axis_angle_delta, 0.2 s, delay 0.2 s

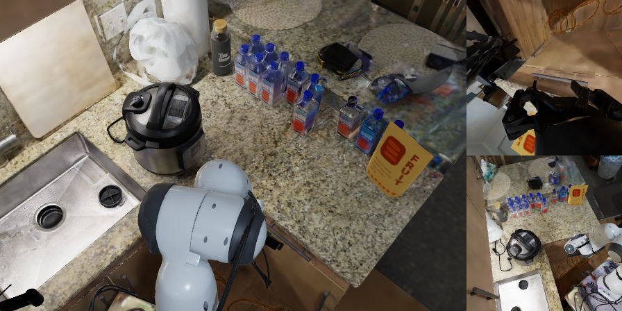R 421 -77 126, 17 -59 -79, 56 72 -42, 87. Camera -153 -152 1422, 53 18 -83, 31 -95 -1

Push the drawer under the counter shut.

position: -0.4 0.2 0.5; rotation: -0.72 -0.68 0.10 0.4; gripper: 8.7
